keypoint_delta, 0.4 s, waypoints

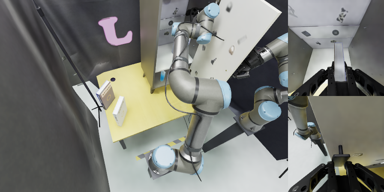R 522 651 571, -69 71 -13, -19 0 98, 31. L 296 611 950, -21 78 59, 94 0 33, 33. Camera 1173, 0 84 54, 100 0 0

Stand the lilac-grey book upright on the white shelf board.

R500500500494500530506500470 L500500500475500491526500508
